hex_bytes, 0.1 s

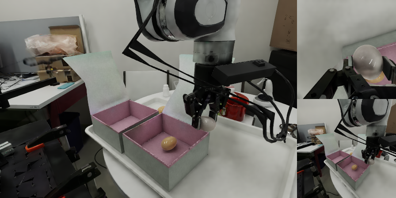R 138 244 386, -3 100 -2, -91 -4 -41, 46. Camera 390, -2 39 92, 100 6 0

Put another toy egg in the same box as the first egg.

79187882C7FE7F3807ECE
